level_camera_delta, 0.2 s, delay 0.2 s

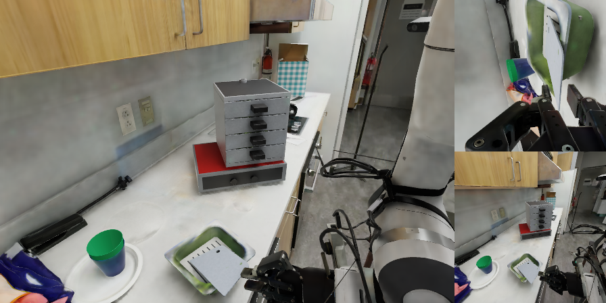R 33 448 298, -85 33 40, 23 93 -28, 26. Camera 545, -1 47 88, 100 3 0

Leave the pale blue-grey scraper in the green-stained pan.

R501425509502502501499
